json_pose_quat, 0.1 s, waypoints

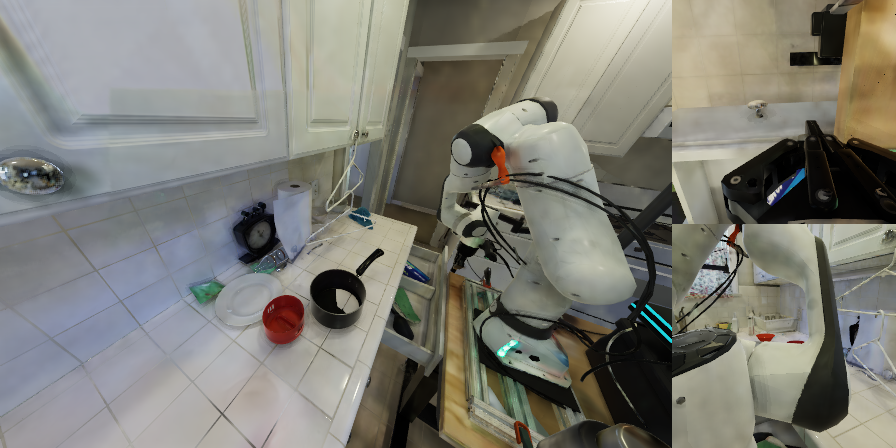R 112 -337 -42, 3 2 -100, 2 100 2, 0. Camera 321 561 584, 39 -76 -51, -87 -49 7
{"arm": {"position": [0.112, -0.337, -0.042], "rotation": [0.017, 0.008, 1.000, 0.009], "gripper": 0.000}}

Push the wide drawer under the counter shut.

{"arm": {"position": [0.103, -0.350, -0.063], "rotation": [0.003, 0.023, 1.000, -0.004], "gripper": 0.001}}
